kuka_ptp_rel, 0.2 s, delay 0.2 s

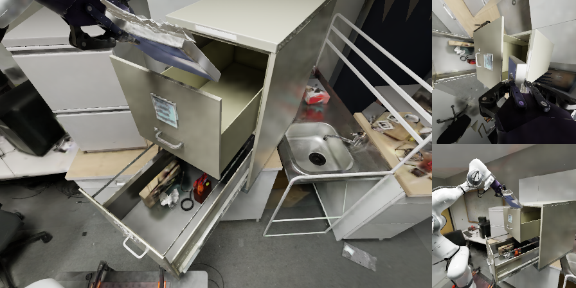R joints -38 -32 8 -90 4 103 92, 401 -193 859, 60 -36 -71, 60 -38 70, 21. Camera 8 -340 1006, 66 1 -75, 0 -100 0

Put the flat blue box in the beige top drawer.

PTP_REL {A1 -0.29, A2 3.77, A3 0.71, A4 2.24, A5 -0.63, A6 -0.94, A7 1.31}
GRIP(0.5)
